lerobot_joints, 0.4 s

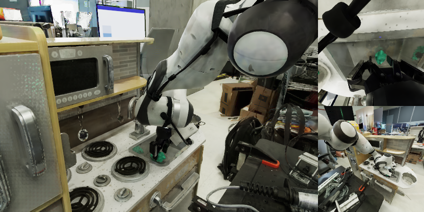R joints 9 86 -28 -69 62 153 -46, 689 -179 30, 20 -5 -98, 0 100 -5, 56. Camera 235 408 533, 58 -73 -36, -77 -64 4
{"j1.pos": 9.2, "j2.pos": 86.0, "j3.pos": -28.4, "j4.pos": -69.0, "j5.pos": 62.0, "j6.pos": 153.5, "j7.pos": -46.3, "grip.pos": 67}

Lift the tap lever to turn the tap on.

{"j1.pos": 5.5, "j2.pos": 72.3, "j3.pos": -19.8, "j4.pos": -82.2, "j5.pos": 72.9, "j6.pos": 162.2, "j7.pos": -69.1, "grip.pos": 66}
